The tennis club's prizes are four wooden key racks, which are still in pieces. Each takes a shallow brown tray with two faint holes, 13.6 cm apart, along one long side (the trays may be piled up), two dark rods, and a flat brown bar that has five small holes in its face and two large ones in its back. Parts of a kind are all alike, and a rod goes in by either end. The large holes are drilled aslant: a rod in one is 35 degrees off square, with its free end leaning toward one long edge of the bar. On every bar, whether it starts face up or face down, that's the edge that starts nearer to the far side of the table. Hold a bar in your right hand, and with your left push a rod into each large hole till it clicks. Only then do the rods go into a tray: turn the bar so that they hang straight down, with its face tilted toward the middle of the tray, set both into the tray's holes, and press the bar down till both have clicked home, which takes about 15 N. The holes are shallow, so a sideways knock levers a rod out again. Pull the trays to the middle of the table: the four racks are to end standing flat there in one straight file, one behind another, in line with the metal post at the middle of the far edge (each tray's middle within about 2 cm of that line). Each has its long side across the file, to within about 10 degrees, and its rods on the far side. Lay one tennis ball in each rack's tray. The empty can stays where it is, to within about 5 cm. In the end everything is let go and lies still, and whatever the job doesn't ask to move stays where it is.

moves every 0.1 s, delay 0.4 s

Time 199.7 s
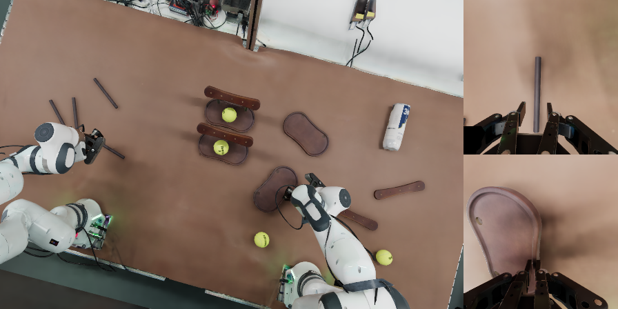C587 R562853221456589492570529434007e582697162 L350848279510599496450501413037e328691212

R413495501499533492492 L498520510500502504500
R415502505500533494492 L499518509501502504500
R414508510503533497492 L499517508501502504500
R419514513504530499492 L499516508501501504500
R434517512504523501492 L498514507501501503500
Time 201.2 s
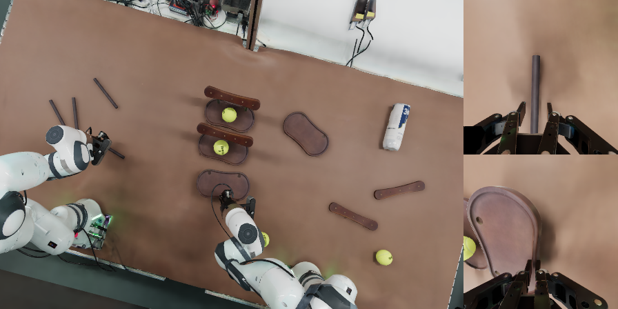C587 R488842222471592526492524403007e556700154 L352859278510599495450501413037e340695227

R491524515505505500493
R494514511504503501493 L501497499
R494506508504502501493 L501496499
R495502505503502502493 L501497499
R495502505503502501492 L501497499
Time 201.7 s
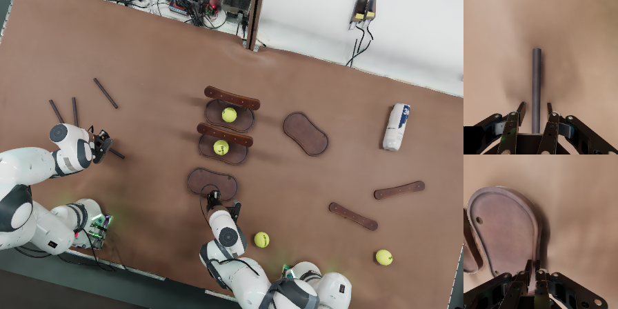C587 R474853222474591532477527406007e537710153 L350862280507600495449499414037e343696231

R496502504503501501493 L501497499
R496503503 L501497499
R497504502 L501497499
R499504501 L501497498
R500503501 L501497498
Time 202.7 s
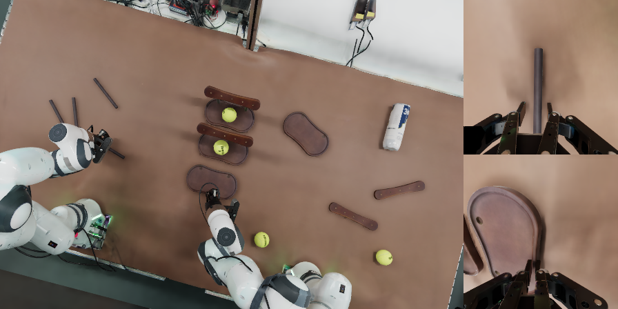C587 R472857225474590536474530408007e533714155 L350861281507600495449500414037e343696231

hold
hold
hold
hold
hold
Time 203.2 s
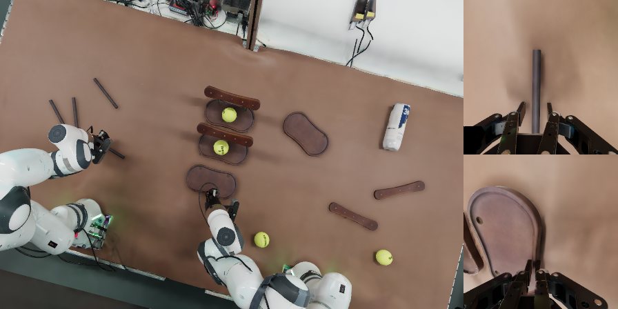C587 R472857225474589537475530408007e532715155 L350861280507600495449500414037e342696230

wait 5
R501499499499500500518
R501499499499500500518
R501499499499500500518
R501499499499500500510
R503502499
R504503498
R504504498
R502503498
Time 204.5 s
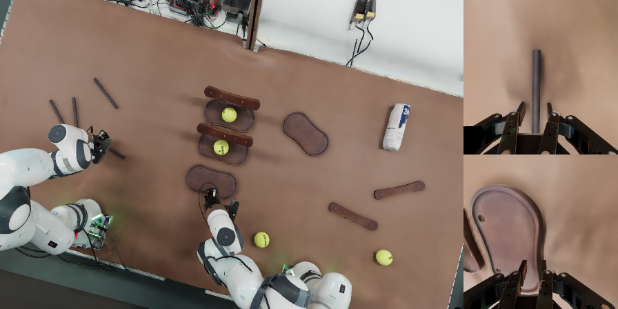C587 R472856226473589537475530408025e533714155 L350861280507600495449500414037e342696230

R501502497
R501502497
R501501498
R503490497
R505479496
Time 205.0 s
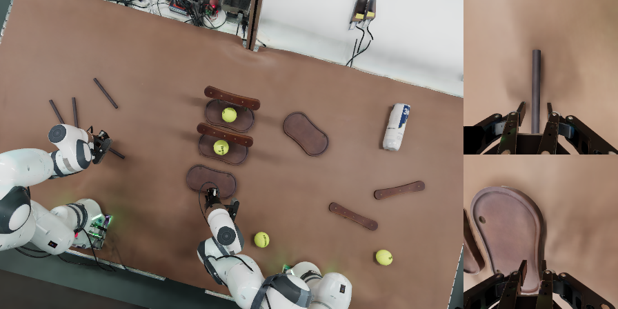C587 R472856226474590536475530408025e533714155 L350861280507600495449500414037e342696230

R524465502499501500537
R542455507498502499537
R563461515496502499536
R577472520494502499526
R586483520494502499514
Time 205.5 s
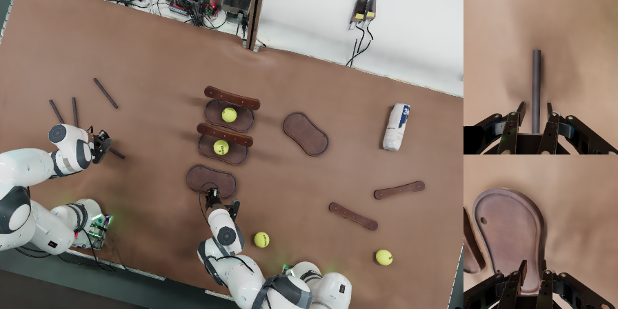C587 R473855226474590536475530408025e535712155 L351861280507600495449500414037e342696230

R589489522494503498500
R588491518494503498500
R584491513494502499500
R582491506494502499500
R582490502495502499500
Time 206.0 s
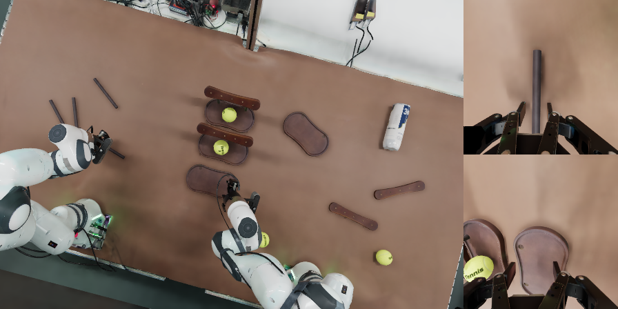C587 R494846232477592533473526407062e548703155 L351861280507600495449500414037e342696230

R583490498495502499500
R583490494495502499500
R584490490495502498500
R585490488495502498500
R586490483495503498500
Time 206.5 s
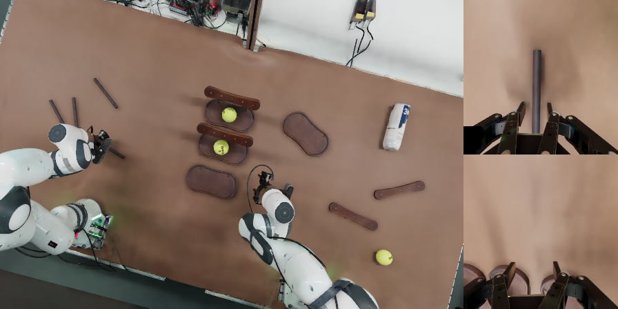C587 R532845239482595525470519406062e567697158 L351861280507600495450500414037e342696230

R585490480495503498500
R584490477496503498500
R583490475496503498500
R582490473496502498500
R582490471497502497500
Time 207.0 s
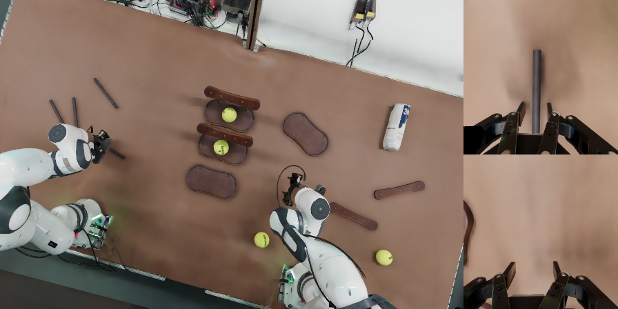C587 R565844236487598518467512406062e581694152 L351861280507600495450500414037e342696230

R581490469497502497500
R581490467497503497500
R580491465497503497500
R580491464497503496500
R579491461497503496500
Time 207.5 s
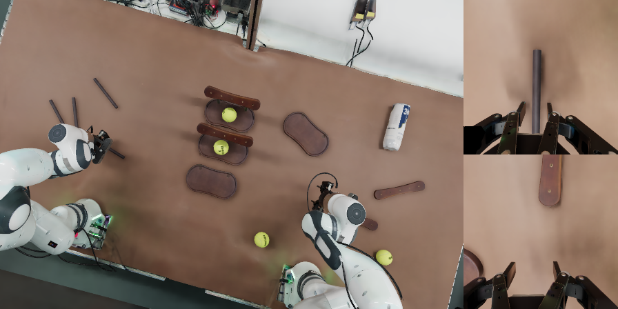C587 R594843226490599511465507407062e590692144 L351861280507600495450500414037e342696230

R579491460496503496500
R579492460496502496500
R581493461496502495500
R573501467496502495500
R565510472496502495500
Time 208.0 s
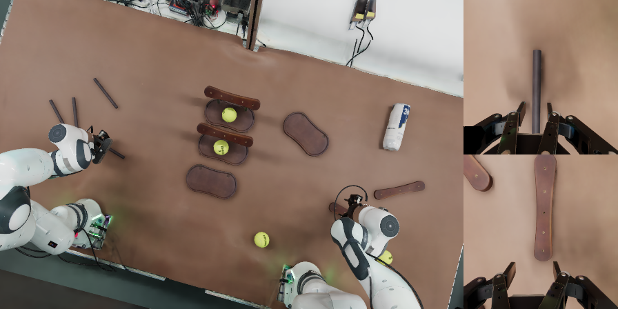C587 R626842210494600505461502408062e596692136 L351861280507600495449500414037e342696230

R548518482496501495500
R537523490495501495500
R527520499496501496500
R523514503497500496500
R521508505498500496500
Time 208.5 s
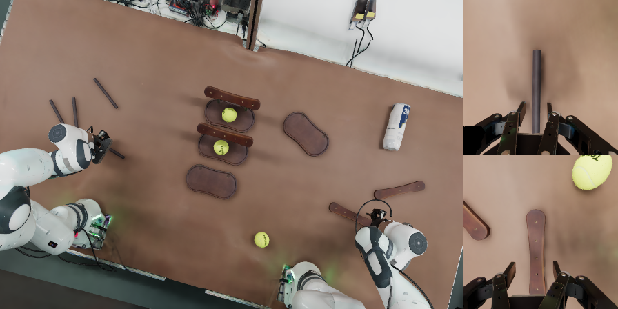C587 R649841196495600503459501409062e598692133 L351861280507600495449500414037e342696230

R519504507499501496500
R517502507499501496500
R516501507499501496500
R514502506499501496500
R511503503499501497500
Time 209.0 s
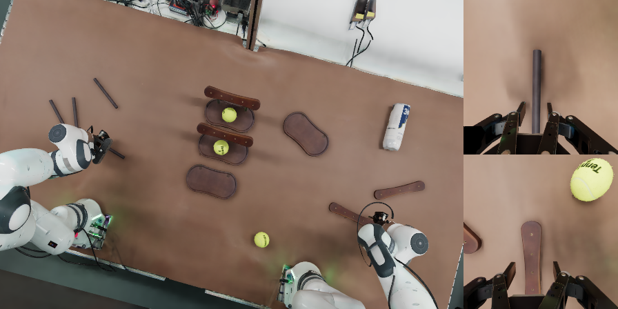C587 R652846192496600500459498409062e600693141 L351861280507600495449500414037e342696230

R506503501
R502502499
hold
R498498500
R498498500
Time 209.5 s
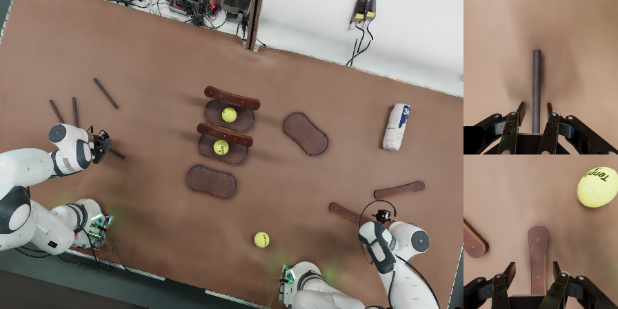C587 R656846194499600500459500409062e600693144 L351861280507600495449500414037e342696230

R498498500
R498498500
R498498500
R498498500
R498498500
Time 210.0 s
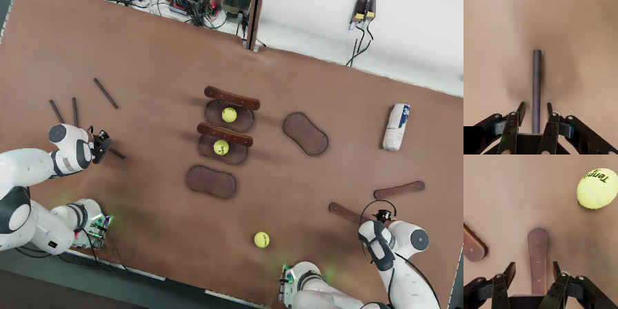C587 R657847194500600499458499409062e600693146 L351861280507600495449500414037e342696230

R498498500
R498498500
R498498500
R498498500
R498498500
R498498500
R498499499
R498500498
R498500498
R499500498
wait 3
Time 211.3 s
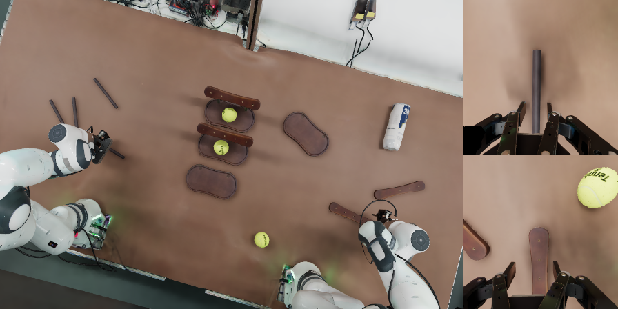C587 R657846195500600500458500409062e600693145 L351861280507600495449500414037e342696230

R500505499
R500509499
R500517498
R500523499
R502529499
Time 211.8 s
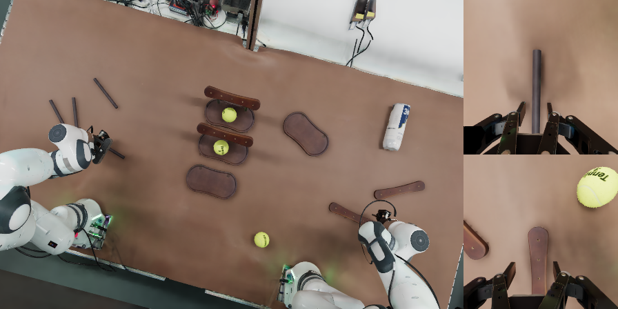C587 R656846194500600500458500409062e600693144 L351861280507600495449499414037e342696230

R503533499497499498500
R505533498496498498500
R507532497496498498500
R509528497496499498500
R510524499497499498500
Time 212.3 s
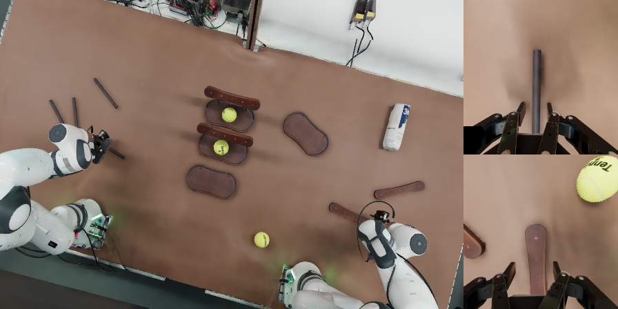C587 R654849194497600503457502410062e600694147 L351861280507600495449499414037e342696230

R510521500497499498500
R509519501498499498500
R509518501
R508517501
R508516501
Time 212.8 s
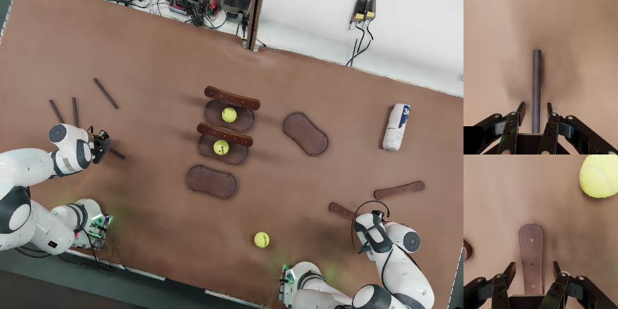C587 R653856193498600501458500409062e601696156 L351861280507600495449499414037e342696230

R508515501
R508514501
R508514501
R507513501
R507513501
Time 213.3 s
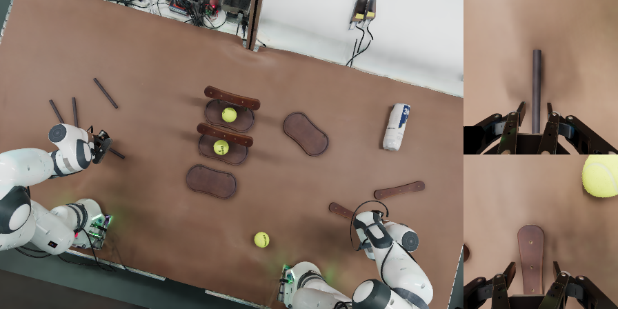C587 R654858193498600502458501409062e602697159 L351861280507600495449499414037e342696230

R506513500
R504512498497500500500
R502509496
R501505496
R500501498
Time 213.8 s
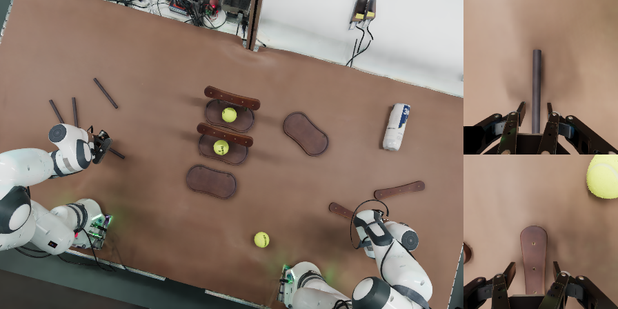C587 R655859194499600502458501409062e603698161 L351861280507600495449499414037e342696230

R499497500
R498496501
R498496501
R498496501
R498496501
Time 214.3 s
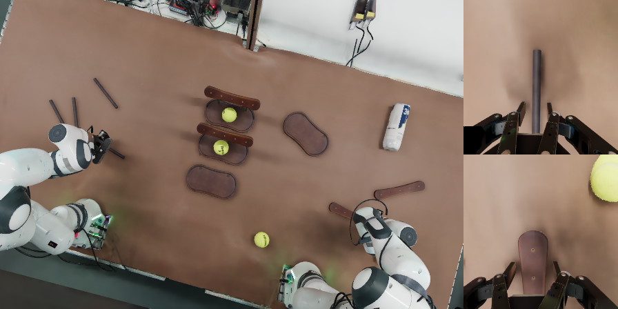C587 R656863193499600498458498409062e604701166 L351861280507600495449499414037e342696230

R498496501
R498496500
R498496500
R497497500
R497498499
R496499497
R496500497
R497500497
R498500498
hold
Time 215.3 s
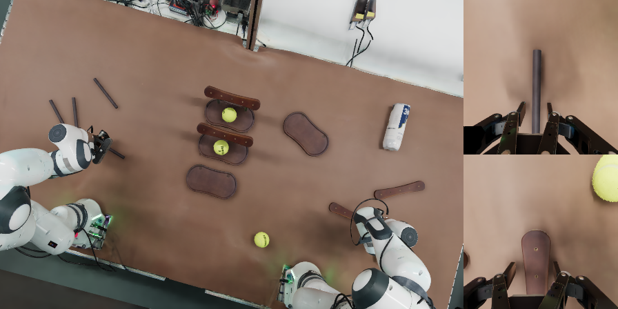C587 R657862194500600500458500409062e604700165 L351861280507600495449499414037e342696230

hold
hold
hold
R501500500500500499460 L500500500500500500464
R500500500500500499460 L500500500500500500464
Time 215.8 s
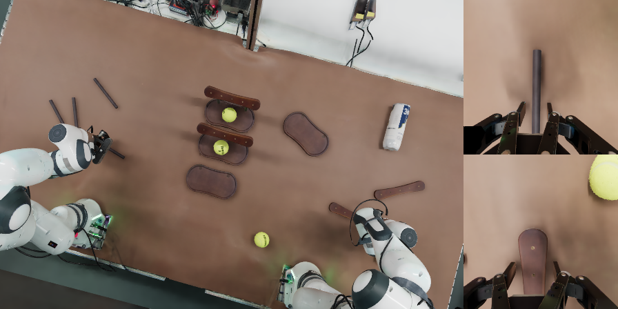C587 R656862193499600500458499409062e603700165 L351861280507600495449499414037e342696230

R500500500500500499460 L500500500500500500465
R500500500500500499460 L500500500500500500481
R500500500500500499460 L500500500500500500487
R501500501500500499460 L500500500500500500487
R501500501500500499460 L500500500500500500487
hold
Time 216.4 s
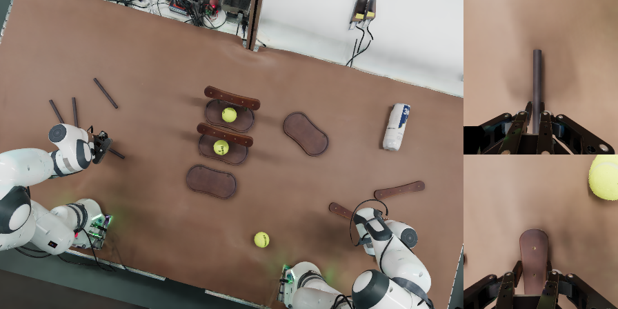C587 R656861193499600500458499409041e603700165 L351861280507600495449499414014e342696230

hold
hold
hold
R499489500 L501489500
R498478501500499500490 L502477500
R491464506500497502490 L514454501500497499490
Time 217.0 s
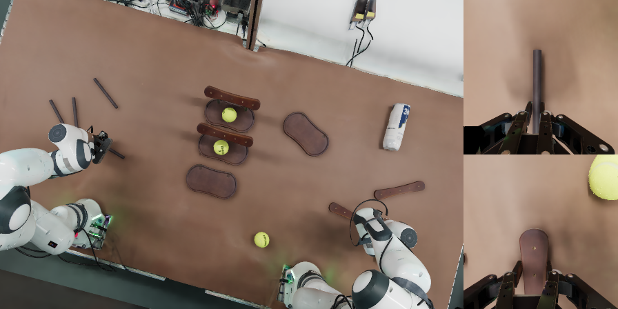C587 R656861193499600500458499409041e603700165 L351861280507600495449499414014e342696230

R481455512501495504490 L527433500501495496490
R469448520502493506490 L547421501502492493490
R463444525502491507490 L559417501503490492490
R453444533501488508490 L567423502504488493490
R449445540499485508490 L571432503504487495490
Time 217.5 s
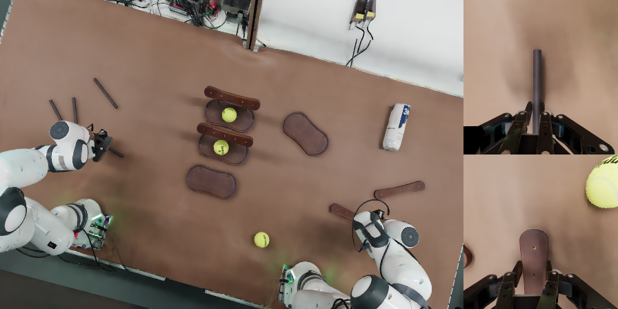C587 R657857193502600497461498408041e601697159 L351857281503600494450496414014e338695226

R444450548497484508490 L573441505503486497490
R444454555495483507490 L574446506502485497490
R446458559493484506490 L576449508501485496490
R445461563492485506490 L577449508500485495490
R445462565491485507490 L578450509499486494490
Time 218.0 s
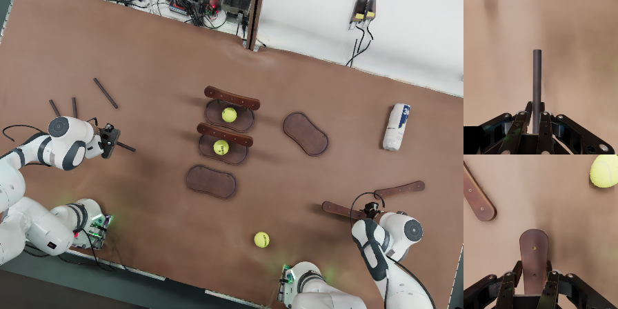C587 R640839204493600498476497403041e598692136 L374831284512599498463503407014e325691205

R446464566491485507490 L579452510498487493490
R447468567491484507490 L581455512496489493490
R447471568492482508490 L583458514496490492490
R445473567493480509490 L584460515495492491490
R444473567495479510490 L586461516494493490490
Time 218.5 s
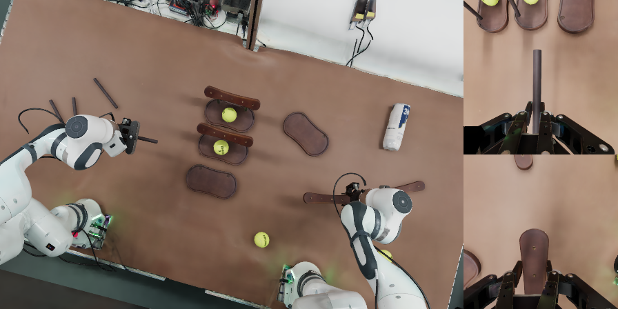C587 R618824222486599493496492400041e596691133 L399814287516599504479507402014e326691202

R442472565497478511490 L586461516494494490490
R440470562499477513490 L586460517494494490490
R438469559502475514490 L584461515494495490490
R437468556505473515490 L582462514494495490490
R436468553509471516490 L578465512494496492490
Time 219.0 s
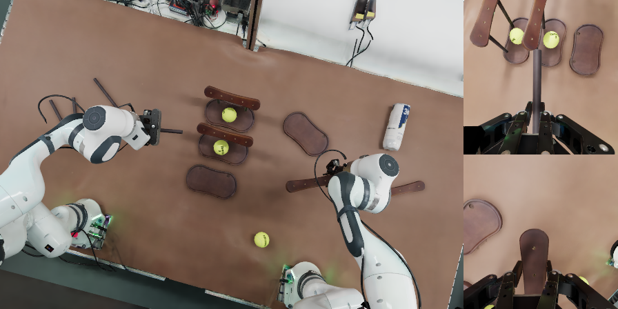C587 R594809244478596484521489403041e590693148 L430796292527596505492507401014e335691209

R434467550511470517490 L574466510495496493490
R433467547513469518490 L569470507495496494490
R433466545515469518490 L564472505496497495490
R432466544518468517490 L551478504496498497490
R432466544519468517490 L541482503497499498490
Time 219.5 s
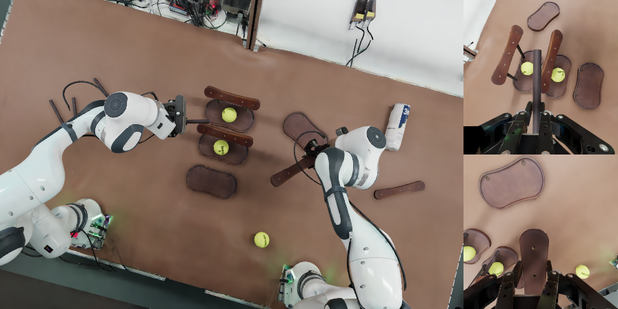C587 R571795262468593484552503414041e585695159 L458783298536593504499504400014e347694218

R431467544520469516490 L526488503
R430467545521469516490 L515492503
R430469547521471515490 L507494502
R431470550521472515490 L503495501
R436473550518475513490 L502495500
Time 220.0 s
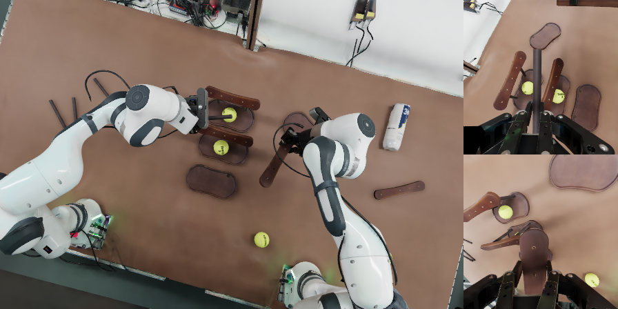C587 R547780275454588491576534444041e581697163 L477775299541591502503501400014e356698224

R440477551516478512490 L500497501
R450483546512482510490
R459488540509485509490 L499501502
R473495529504489507490 L498502502
R484500520501493505490 L499502501
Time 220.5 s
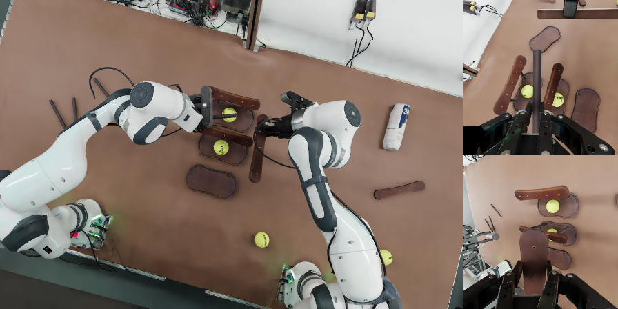C587 R526767285443582497581555481041e578700169 L480773300541591501503500400014e358699226

R491502514499495504490
R493503510499496504490
R494503508499496504490
R495504508498497504490
R495504509499497504490
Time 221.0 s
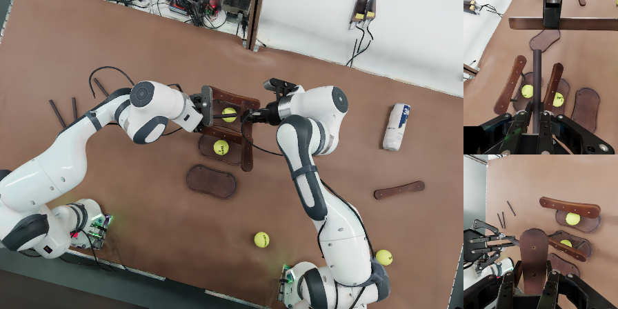C587 R513761296439579499579561501040e574706178 L480773300541591501503500400014e359699226

R496503509499498503490
R497500508
R497497504
R498495501
R499495498
